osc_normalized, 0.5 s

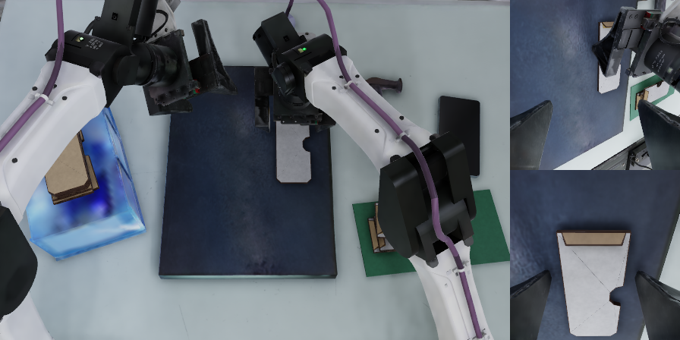R 443 -57 42, 32 -1 -95, 2 -100 2, 83. L 421 85 177, 42 -51 -75, 3 -82 57, 84. Camera -4 2 880, 39 1 -92, 2 -100 0

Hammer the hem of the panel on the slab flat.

[0.004, -0.152, 0.166, 0.000, -0.005, 0.040, -0.64, 0.000, 0.000, 0.000, 0.000, 0.000, 0.000, -0.96]
